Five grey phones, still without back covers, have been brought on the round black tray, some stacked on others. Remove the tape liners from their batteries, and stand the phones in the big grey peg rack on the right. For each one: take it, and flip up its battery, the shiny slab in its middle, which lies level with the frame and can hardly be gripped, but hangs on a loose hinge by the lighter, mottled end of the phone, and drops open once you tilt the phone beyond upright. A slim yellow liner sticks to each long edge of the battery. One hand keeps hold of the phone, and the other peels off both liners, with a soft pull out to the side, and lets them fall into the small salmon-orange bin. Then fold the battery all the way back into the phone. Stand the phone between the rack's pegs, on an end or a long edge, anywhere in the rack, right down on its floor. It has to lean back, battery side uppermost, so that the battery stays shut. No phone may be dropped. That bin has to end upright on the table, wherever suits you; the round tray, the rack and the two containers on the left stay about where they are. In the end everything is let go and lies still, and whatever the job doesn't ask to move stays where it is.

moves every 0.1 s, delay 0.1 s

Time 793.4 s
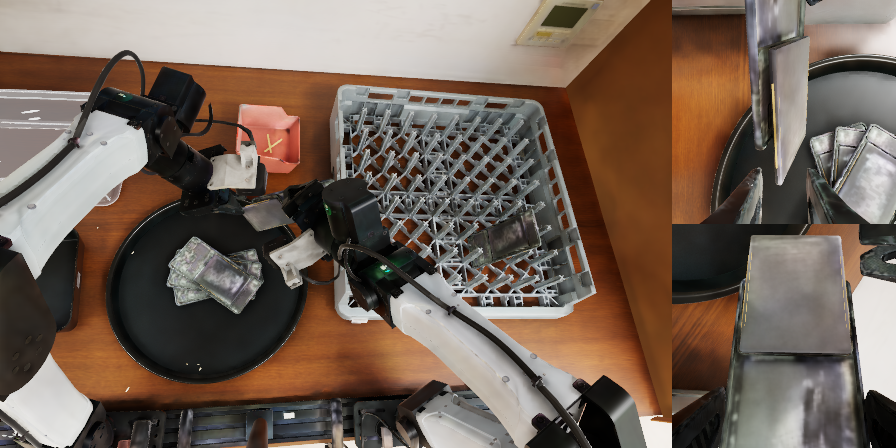C565 R507651324457562566444424535073 L484655324554584500500500400024

hold
L501502501
L502504502
L502505502499499500500
L503506500
L503505499
L503505499499500501500
L502505498
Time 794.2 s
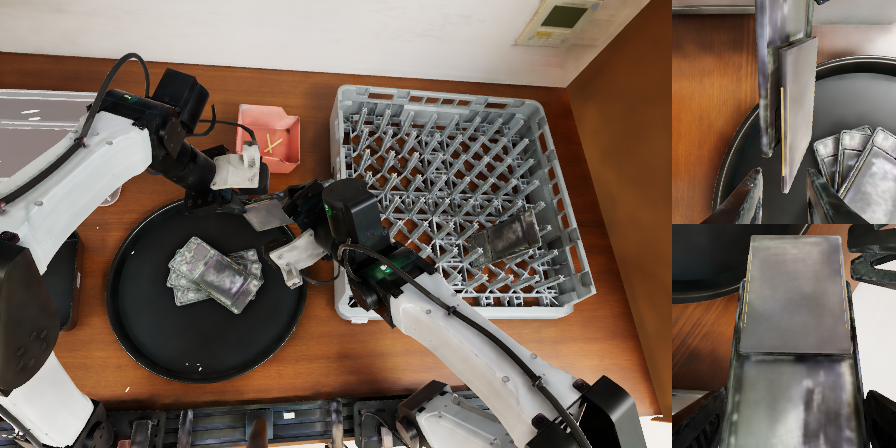C565 R507651324457562566444424535073 L484656324554584500501500400024

L502505499
L501503499
L501502499
L500502499
L501502499
L501502499
L500501499
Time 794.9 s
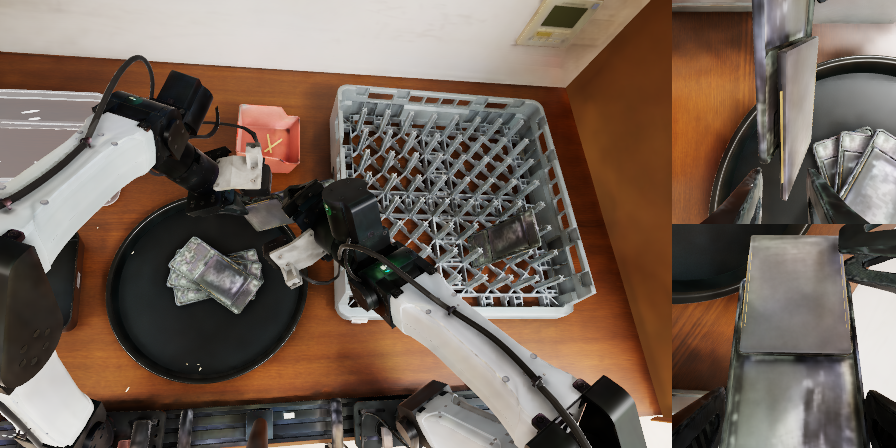C565 R507651324457562566444424535073 L485657324554584500501499400024

L500501499
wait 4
L500500500500500500475
L500500500500500500475
L500500500500500500493
hold
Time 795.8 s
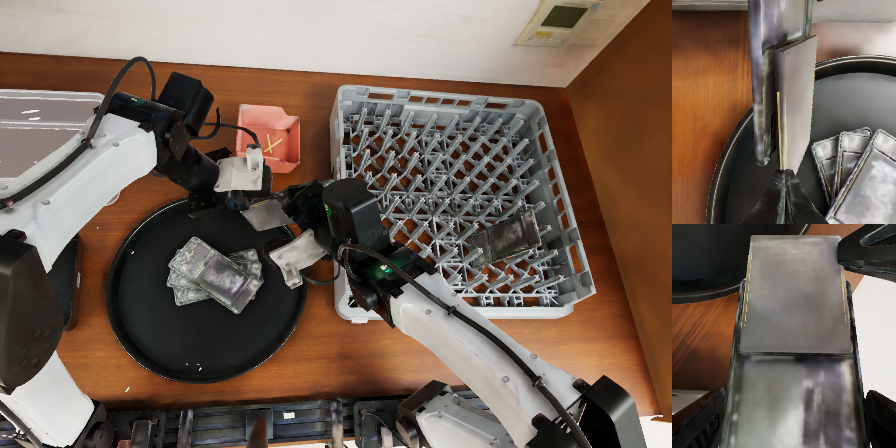C565 R507651324457562566444425535073 L485658324554584500501499400001

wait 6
L499498501500501503499
L497496502501502506499
L496492505503503509499
L494489507505504512499
L493486510508505515499
L492484512509506516499
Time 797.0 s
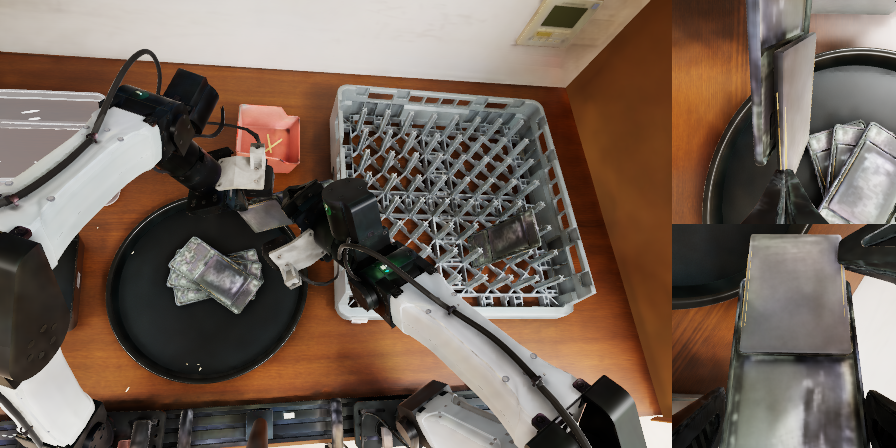C565 R506651323456562565446424536073 L484657324548588497501496400001

R502502500 L490482512510507517499
R502504499 L489481513510508517499
R503505498 L487479514511508517499
R504505499 L485476516510507515499
R504505499 L485473518510506514499
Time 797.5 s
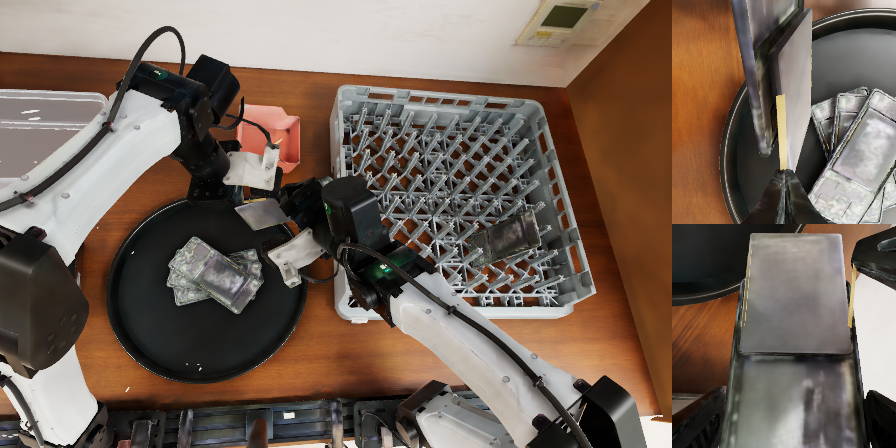C565 R506650324456561565444424533073 L482653325529596497494499400001

R502503499 L486475518510505513499
R499502498 L491483515508504509499
R498503497499499503490 L495489511506503505499
R498502497499499503490 L497491508504502503499
R498502497 L498492507504501502499
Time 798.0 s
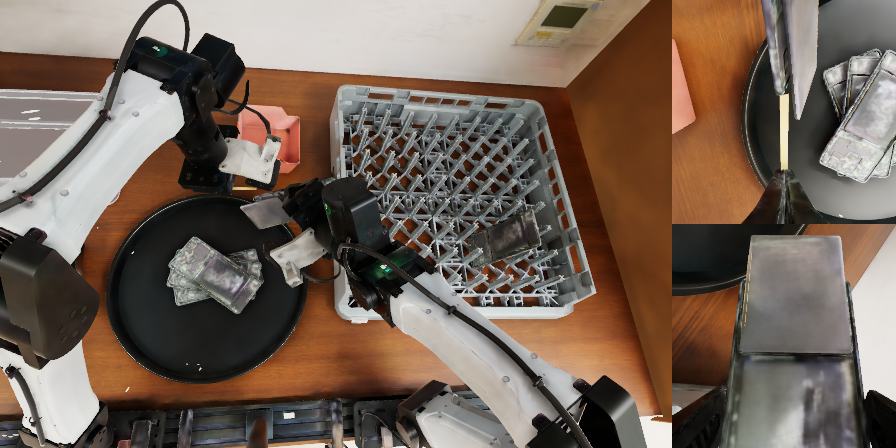C565 R507651324458562567443425534073 L478648328517599501489503401001

R497499498 L499491507504501501499
R497499499 L500491506504501500499
R497499499 L501492505503501500499
R498499499 L500495502
L500497501
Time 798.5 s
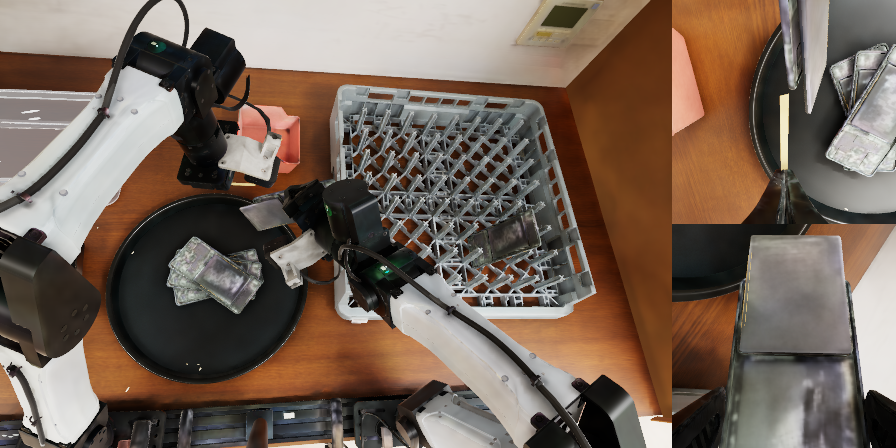C565 R507651324457562566444424534073 L477647329516599504488506401001

hold
hold
hold
L504506512499495494499
L507512524498489488499
L510518532496485482499
